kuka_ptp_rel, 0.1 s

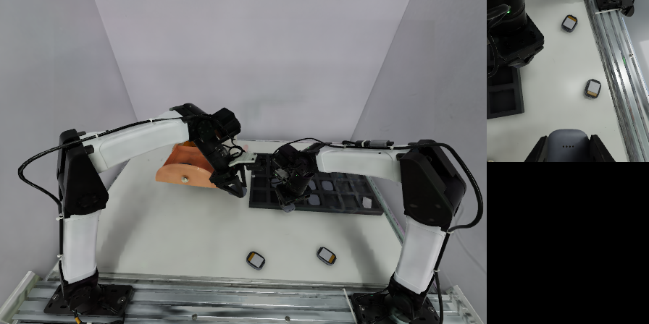R joints 41 108 79 -51 3 17, 296 -152 81, 16 7 -98, -41 91 0, 44. L joints -48 115 112 -69 31 47, 234 11 215, -20 -54 -82, -97 22 9, 40. Camera -174 2 672, 75 1 -66, 2 -100 2

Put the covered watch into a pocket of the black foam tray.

R: PTP_REL {A1 -0.38, A2 0.25, A3 0.28, A4 -0.02, A5 0.18, A6 0.41}
R: GRIP(33.8)
L: PTP_REL {A1 -0.65, A2 -0.19, A3 -1.67, A4 1.37, A5 -0.09, A6 -0.16}
L: GRIP(35.3)
